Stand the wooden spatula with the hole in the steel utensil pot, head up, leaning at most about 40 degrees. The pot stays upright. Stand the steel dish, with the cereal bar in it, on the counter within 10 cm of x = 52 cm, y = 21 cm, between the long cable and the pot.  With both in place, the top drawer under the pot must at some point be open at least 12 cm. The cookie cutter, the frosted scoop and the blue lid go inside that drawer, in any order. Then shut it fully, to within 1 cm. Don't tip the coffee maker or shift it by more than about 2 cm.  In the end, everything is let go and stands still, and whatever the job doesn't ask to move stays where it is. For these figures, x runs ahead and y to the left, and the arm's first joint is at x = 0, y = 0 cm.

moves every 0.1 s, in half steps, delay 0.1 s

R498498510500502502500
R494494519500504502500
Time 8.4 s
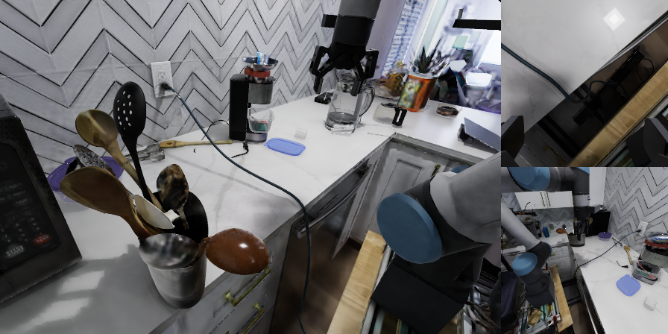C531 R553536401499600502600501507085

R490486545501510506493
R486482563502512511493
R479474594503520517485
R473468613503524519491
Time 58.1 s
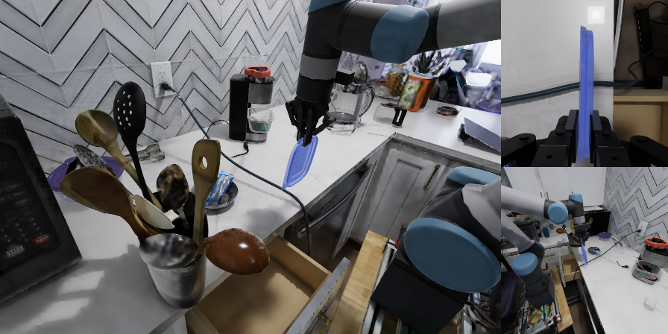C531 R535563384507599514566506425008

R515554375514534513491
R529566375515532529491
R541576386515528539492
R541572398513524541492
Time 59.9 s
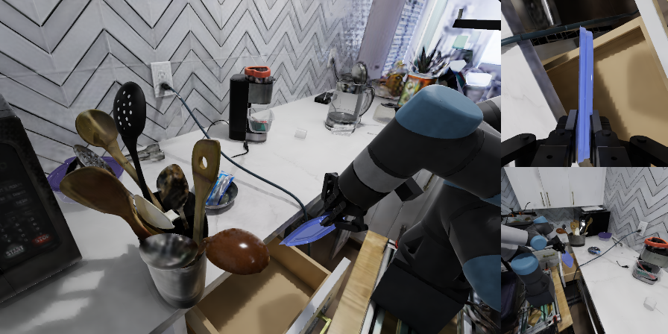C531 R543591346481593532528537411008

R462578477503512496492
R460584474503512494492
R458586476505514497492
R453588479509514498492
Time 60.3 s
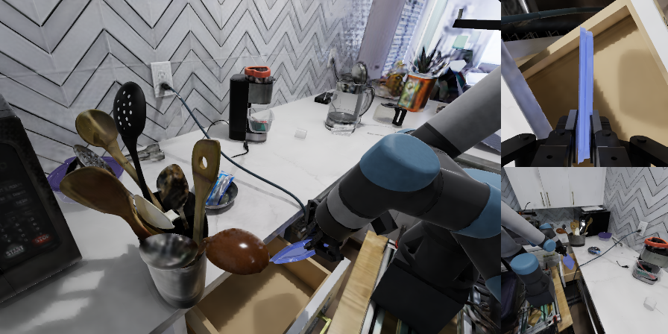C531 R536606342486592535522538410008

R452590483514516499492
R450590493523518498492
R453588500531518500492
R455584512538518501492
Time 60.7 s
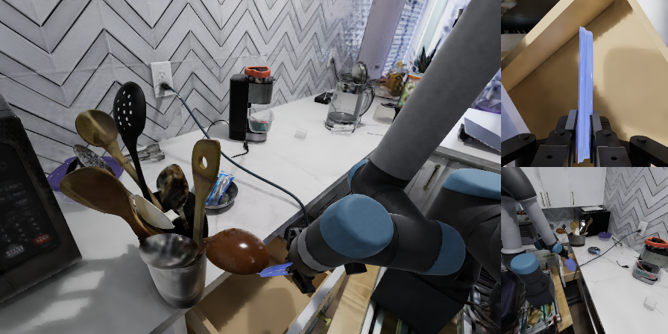C531 R527622340491587548512549414008

R460578519545520500492
R467566524540518501492
R471556523536514501492
R481540517520506502492
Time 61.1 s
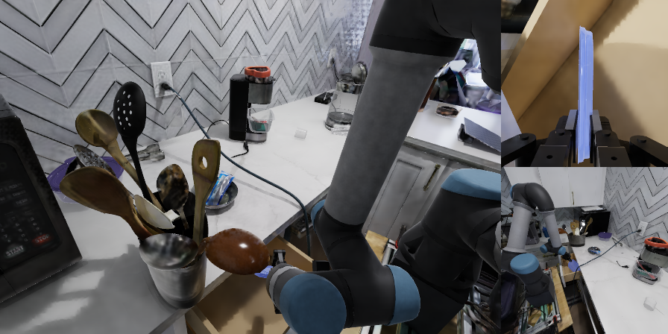C531 R521634344497572570503570428008

R484530511510502500492
R491514504500500500526
R494508501500500500525
R498502500500500500525
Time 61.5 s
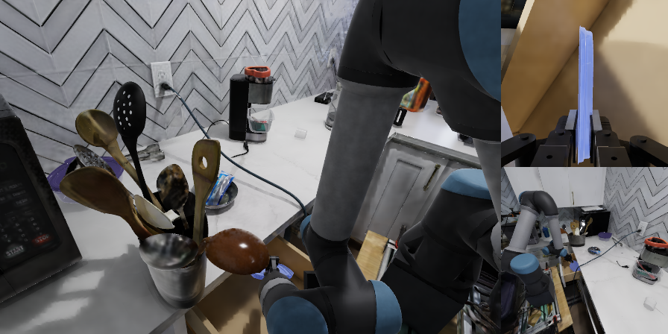C531 R519638346498569573502573431018

R498502500500500500516
hold
hold
hold
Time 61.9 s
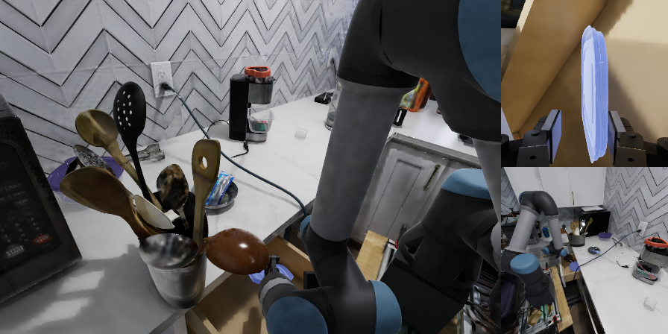C531 R519638346498569573502573431034

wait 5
R500508500494500499500
R500514500488500500500
R500528498476500500509
R503536496468500498509
R503542494464500497515
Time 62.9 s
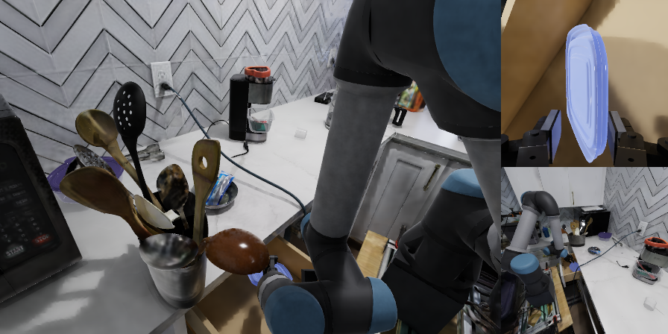C531 R519642345498578563502563422043

R503542494464500499507
R503540492462500499510
R506536491462500499500
R506532489462500497507
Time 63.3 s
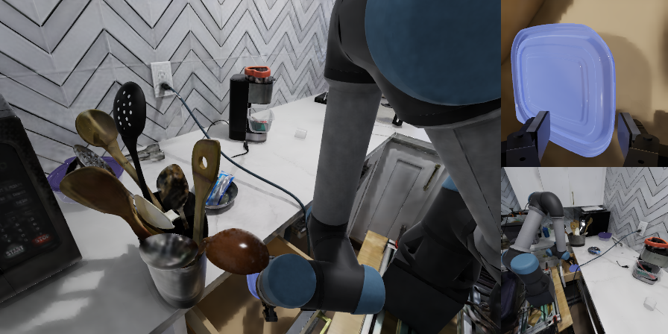C531 R519650344498591542503542409053

R505530487462500499500
R503526486466500498506
R505522485468500498500
R505500483480500498500
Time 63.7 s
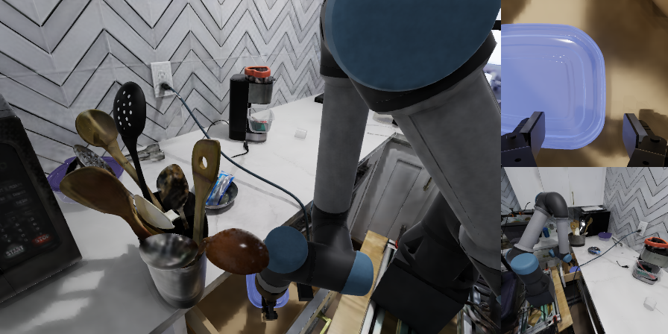C531 R519655341499598521503521402059

R506482481490500500500
R503472482
R503474484
R502484490
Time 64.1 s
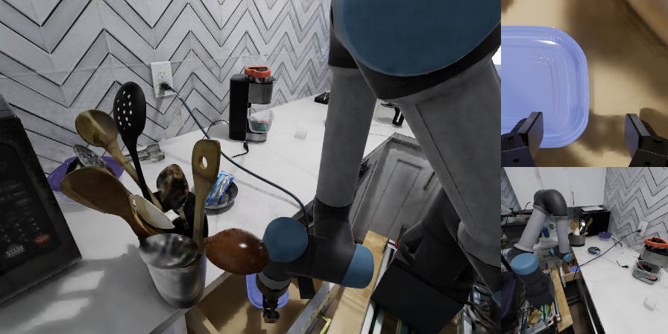C531 R519652338500599517503517401059

R501490496
hold
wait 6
R500488498
R501478496
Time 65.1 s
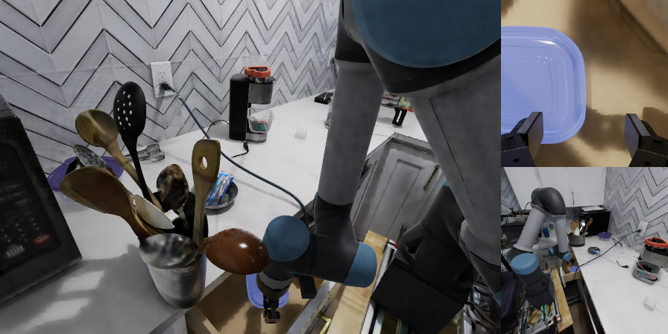C531 R519650337499599517503517401059

R500448490500500500492
R501426486500500500492
R510400490500502500486
R519392497500504502493
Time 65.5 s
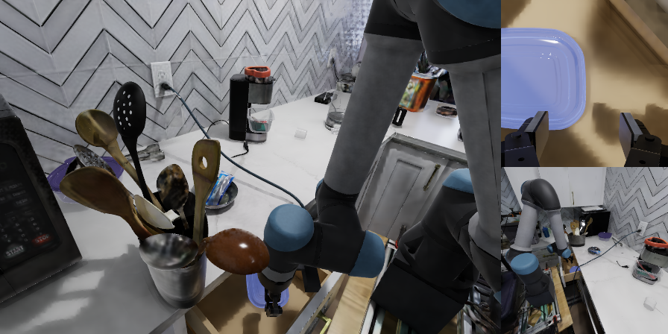C531 R520638335500599517503517401051

R545394522499508504492
R563402542499512508500
R583414570497516508500
R588420585497516508500
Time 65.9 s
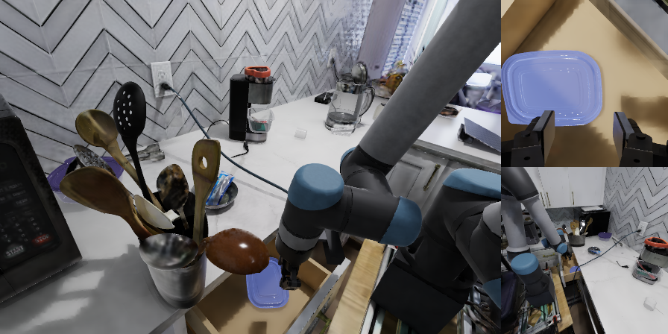C531 R530620342497599516496516401043

R582430607497516506500
R572436617497514506500
R553446632498514502506
R544452638498512500506
